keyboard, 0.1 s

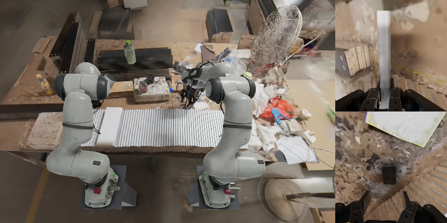R 158 1170 761, -26 91 -32, 67 -7 -74, 60. L -583 1169 716, -63 74 -23, 77 64 -5, 15. Camera 1255, 2 86 51, 100 -2 0

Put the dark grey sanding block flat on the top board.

R> d1 f8 s1 q1 L> d2 r9 x15
